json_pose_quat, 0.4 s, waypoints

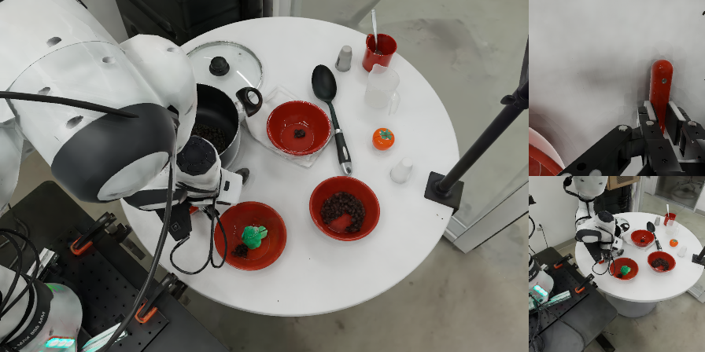R 387 -2 16, 5 20 -98, 22 95 20, 15. Camera 181 -385 950, 35 30 -89, 65 -76 0
{"arm": {"position": [0.387, -0.002, 0.016], "rotation": [0.012, 0.113, 0.988, 0.101], "gripper": 0.015}}

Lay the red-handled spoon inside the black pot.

{"arm": {"position": [0.386, 0.001, 0.176], "rotation": [0.004, 0.047, 0.994, 0.103], "gripper": 0.000}}
